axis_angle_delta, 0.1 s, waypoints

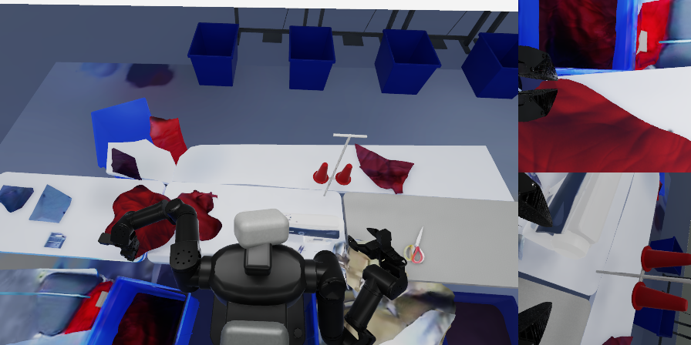R 270 -451 236, 76 28 -58, 37 -93 3, 92. L 176 654 27, -3 23 -97, 99 -14 -6, 9. Camera -192 -12 1464, 53 2 -85, 3 -100 0

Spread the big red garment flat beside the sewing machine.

left position: 0.0 -0.1 0.0; rotation: 0.26 0.62 0.74 0.7; gripper: 5.5
